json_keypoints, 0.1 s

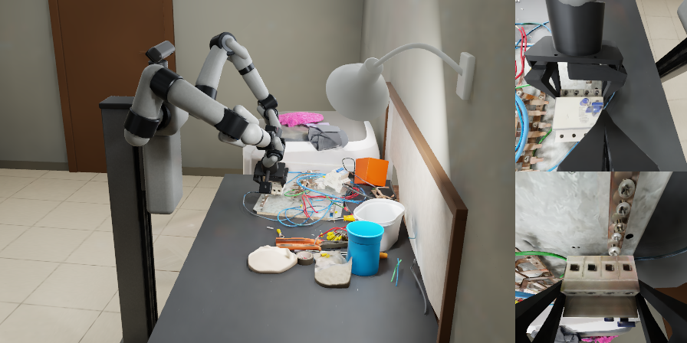R 340 179 49, 5 52 -85, -99 11 0, 74. L 315 224 123, -17 -69 -70, -99 11 13, 0. Camera 504 -1747 803, -11 93 -34, 99 11 0
{"right": {"points": [333.9, 115.9, 151.6, 387.2, 173.4, 49.3, 293.4, 183.7, 49.7]}, "left": {"points": [335.3, 306.9, 207.7, 304.9, 225.3, 124.5, 324.6, 223.1, 121.8]}}

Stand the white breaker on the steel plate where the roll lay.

{"right": {"points": [332.4, 115.0, 147.5, 365.8, 174.1, 45.0, 312.5, 179.6, 44.8]}, "left": {"points": [336.4, 302.3, 202.2, 305.9, 220.9, 118.9, 325.6, 218.9, 116.1]}}
